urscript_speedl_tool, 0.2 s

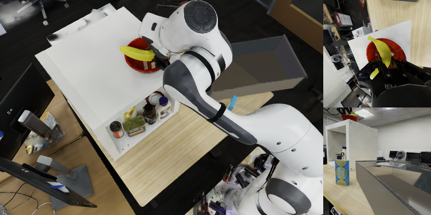R -28 609 513, -31 85 43, 38 53 -76, 35. Camera 1078, 1 89 45, 100 -1 0

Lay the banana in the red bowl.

speedl(in_tool([0.002, 0.005, 0.002, 0.00, 0.00, 0.00]), a=5)
rq_move(255)
